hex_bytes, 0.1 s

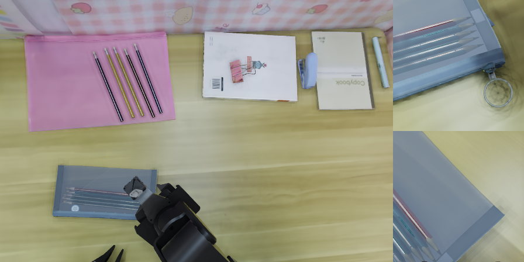R -51 542 -33, -39 83 39, 72 1 70, 34. L -124 556 -144, 30 71 63, 90 0 -43, 15. Camera 624, 6 98 18, 100 -6 0

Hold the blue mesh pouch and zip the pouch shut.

7FE808807800800800A66800800800800800800DA4
